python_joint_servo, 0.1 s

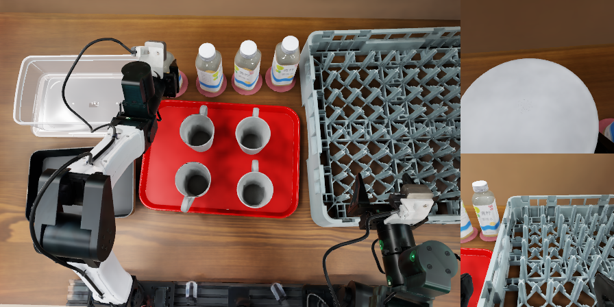R joints -16 22 21 -14 -15 -4, 252 -275 233, 96 1 -27, 1 -100 -1, 88. L joints -4 117 67 22 0 2, 557 195 123, 89 -8 -46, -10 -100 -1, 59. Camera 145 5 880, 23 2 -97, 2 -100 -2
right.servo_j([-0.280, 0.383, 0.365, -0.250, -0.263, -0.074])
right.gripper.move(0.088)
left.servo_j([-0.072, 2.039, 1.173, 0.378, -0.007, 0.034])
left.gripper.move(0.059)

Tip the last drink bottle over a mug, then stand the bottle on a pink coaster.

left.servo_j([-0.072, 2.046, 1.178, 0.380, -0.005, 0.033])
left.gripper.move(0.025)
